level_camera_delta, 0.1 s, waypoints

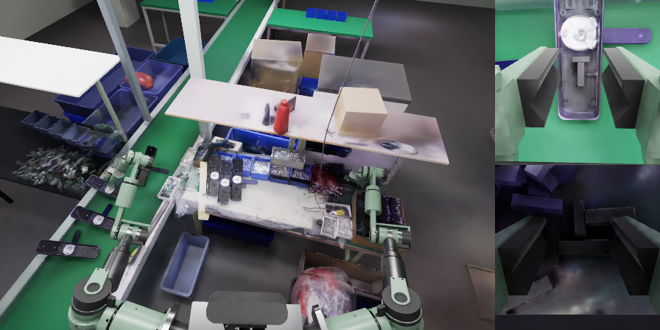R 643 1228 886, 25 86 44, 87 0 -49, 42. L -664 1091 772, -55 82 18, 31 0 95, 28. Camera 1244, 1 77 63, 100 -2 0

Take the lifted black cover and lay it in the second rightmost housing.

R499487499500498500489 L501504499499501500502
